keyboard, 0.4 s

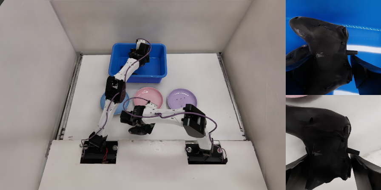R -5 903 296, 18 92 36, 89 0 -46, 72. L -34 878 793, -11 59 80, 99 4 11, 72. Camera 967, -1 87 49, 100 1 0

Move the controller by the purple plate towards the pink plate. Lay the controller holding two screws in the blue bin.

R> d1 r2 x40 L> f2 x41
